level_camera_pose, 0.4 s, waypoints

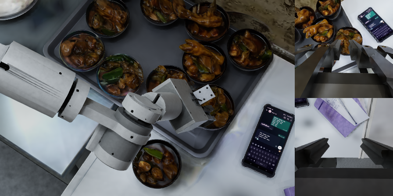R 353 865 -27, 1 100 3, 84 1 -54, 74. L 120 938 331, 37 87 32, 48 12 -87, 19. Camera 1043, 0 94 34, 100 0 0
R588716243501600503584501446074 L530735333537587532548512413019

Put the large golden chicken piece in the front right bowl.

L530736333537587533548512413017
